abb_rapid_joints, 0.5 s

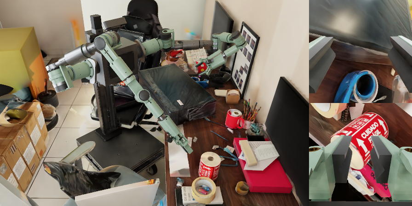R joints 34 100 -81 -75 -44 1 -3, 744 -144 143, 66 25 -71, -75 31 -59, 20. L joints 10 26 -27 -77 -144 119 49, 312 451 197, -63 -45 -63, -77 28 57, 56. Camera 1262 -826 986, -61 55 -56, 67 74 0
T_ROB_R: MoveAbsJ [34.0,99.9,-81.2,-75.1,-43.7,1.1,-2.6], vmax, fine, tool0;
T_ROB_R: g_MoveTo 20.3;
T_ROB_L: MoveAbsJ [9.5,25.6,-27.2,-77.5,-144.0,118.5,49.5], vmax, fine, tool0;
T_ROB_L: g_MoveTo 56.2;

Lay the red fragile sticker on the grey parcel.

T_ROB_R: MoveAbsJ [23.8,94.1,-74.4,-61.5,-46.1,-5.2,-14.0], vmax, fine, tool0;
T_ROB_R: g_MoveTo 20.1;
T_ROB_L: MoveAbsJ [9.7,25.7,-27.1,-77.8,-143.5,118.3,49.5], vmax, fine, tool0;
T_ROB_L: g_MoveTo 55.0;
